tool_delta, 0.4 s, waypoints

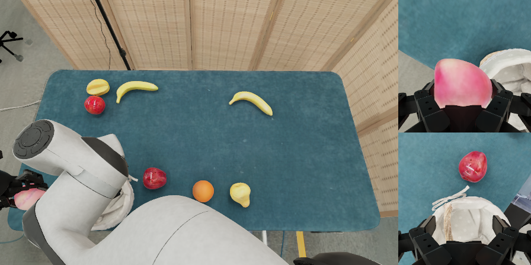R -253 644 109, 1 100 -1, 50 -2 -87, 85. L -495 671 56, 17 97 -14, 81 -5 59, 73. Camera 851, 1 93 36, 100 -1 0

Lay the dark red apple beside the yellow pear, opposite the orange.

R585529580501499561499 L490600481497488470461
